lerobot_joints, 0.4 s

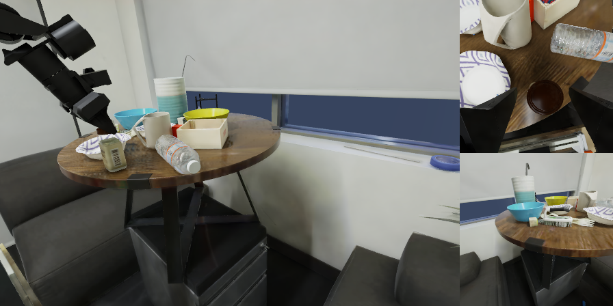R joints -12 78 52 -35 -1 -2, 323 -64 107, 49 -8 -87, -16 -99 0, 70. Camera 76 -619 230, 74 56 -36, 59 -81 -5
{"j1.pos": -11.9, "j2.pos": 78.0, "j3.pos": 52.4, "j4.pos": -35.1, "j5.pos": -1.4, "j6.pos": -2.0, "grip.pos": 81}

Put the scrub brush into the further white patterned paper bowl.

{"j1.pos": -1.9, "j2.pos": 79.6, "j3.pos": 75.1, "j4.pos": -56.6, "j5.pos": -1.7, "j6.pos": -3.6, "grip.pos": 72}
